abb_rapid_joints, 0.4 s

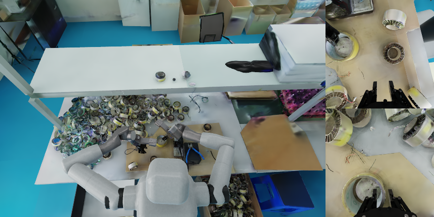R joints 76 30 -98 -91 99 50 -26, 459 -24 39, 26 27 -93, 72 -69 0, 25. L joints -82 57 95 -114 -24 37 -62, 335 124 104, -7 -34 -94, -98 21 0, 26. Camera -93 30 1307, 54 -3 -84, -4 -100 1
T_ROB_R: MoveAbsJ [75.8,29.8,-98.0,-91.1,99.3,50.3,-26.1], vmax, fine, tool0;
T_ROB_R: g_MoveTo 25.0;
T_ROB_L: MoveAbsJ [-82.3,57.3,94.7,-114.0,-23.8,36.8,-62.0], vmax, fine, tool0;
T_ROB_L: g_MoveTo 26.2;

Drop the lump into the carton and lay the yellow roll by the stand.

T_ROB_R: MoveAbsJ [77.9,30.5,-96.7,-92.8,102.5,52.3,-27.8], vmax, fine, tool0;
T_ROB_R: g_MoveTo 25.8;
T_ROB_L: MoveAbsJ [-82.4,57.3,94.8,-114.0,-23.9,36.8,-61.9], vmax, fine, tool0;
